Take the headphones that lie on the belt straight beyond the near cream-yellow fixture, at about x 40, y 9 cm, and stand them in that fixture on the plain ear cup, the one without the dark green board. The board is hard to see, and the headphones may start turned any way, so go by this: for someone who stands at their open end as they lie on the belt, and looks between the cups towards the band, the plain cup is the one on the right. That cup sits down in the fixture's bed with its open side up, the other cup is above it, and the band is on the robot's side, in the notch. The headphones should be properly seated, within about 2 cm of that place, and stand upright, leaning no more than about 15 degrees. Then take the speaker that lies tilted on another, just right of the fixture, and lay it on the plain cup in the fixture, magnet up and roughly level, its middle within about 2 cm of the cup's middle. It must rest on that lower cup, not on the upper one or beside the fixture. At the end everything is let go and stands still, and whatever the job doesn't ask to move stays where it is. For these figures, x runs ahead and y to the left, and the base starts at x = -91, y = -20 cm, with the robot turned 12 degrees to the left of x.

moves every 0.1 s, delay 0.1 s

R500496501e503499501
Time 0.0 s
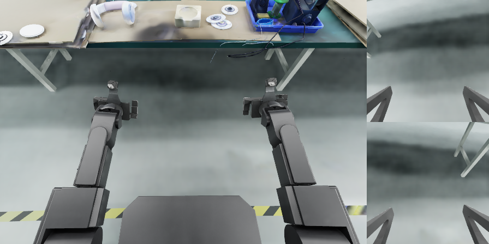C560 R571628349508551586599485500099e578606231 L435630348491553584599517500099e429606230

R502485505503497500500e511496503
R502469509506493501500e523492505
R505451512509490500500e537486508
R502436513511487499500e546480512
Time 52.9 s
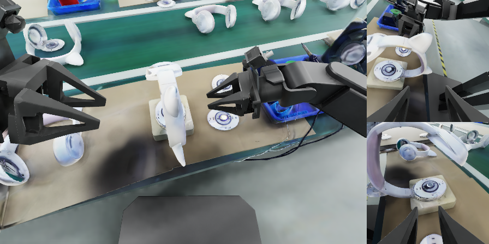C559 R518579311406533499499500600029e629562273 L476552286589545503519469407049e372514241

R501498501
hold
hold
hold
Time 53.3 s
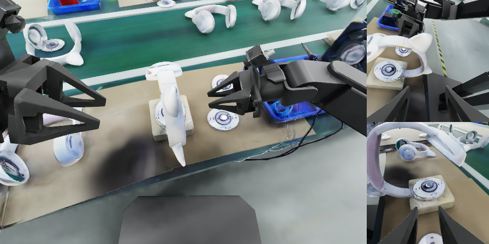C559 R519578311406533500499499600029e629562273 L476552286589545503519469407049e372514241

hold
hold
hold
hold
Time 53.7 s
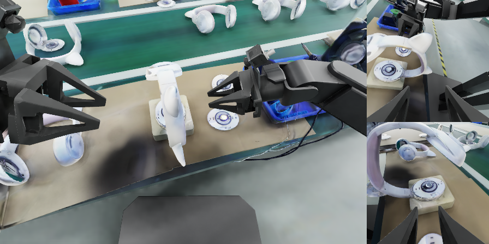C559 R519578311406533500499499600029e629562273 L476552286589545503519469407049e372514241

hold
hold
hold
hold
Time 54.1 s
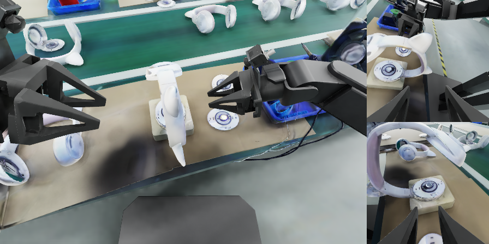C559 R519578311406533500499499600029e629562273 L476552286589545503519469407049e372514241

hold
hold
hold
hold
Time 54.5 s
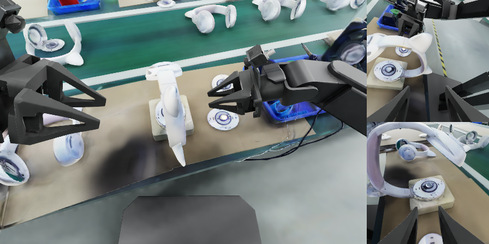C559 R519578311406533500499499600029e629562273 L476552286589545503519469407049e372514241

done
